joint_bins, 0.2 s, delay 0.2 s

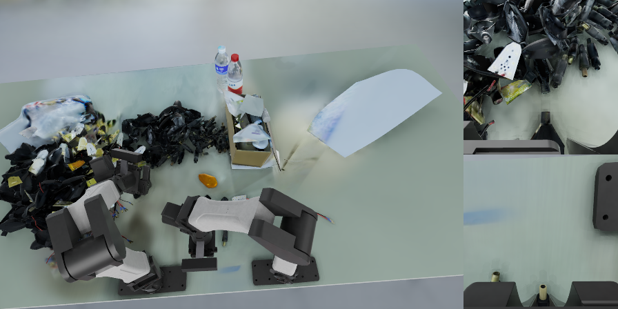R joints 66 95 55 -55 -8 -113, 123 38 18, -15 -1 -99, 2 100 -1, 14. L joints 23 88 39 -6 27 31, 320 272 19, 65 -21 -73, -31 -95 0, 64. Camera -97 -44 844, 53 -2 -85, -6 -100 -2

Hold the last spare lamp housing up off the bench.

128 127 127 128 128 128 99 128 128 128 128 128 128 186
